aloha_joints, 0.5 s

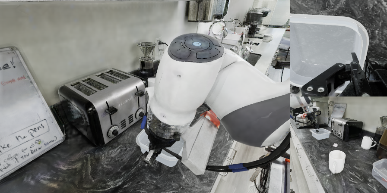R joints 17 14 15 -131 -36 150 53, 495 278 70, 27 -11 -96, -11 98 -14, 12. Camera 321 519 447, 55 -66 -52, -78 -63 -3
[0.290, 0.240, 0.263, -2.291, -0.636, 2.625, 0.923, 0.13]

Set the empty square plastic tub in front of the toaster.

[0.305, 0.302, 0.245, -2.261, -0.690, 2.651, 0.973, 0.01]
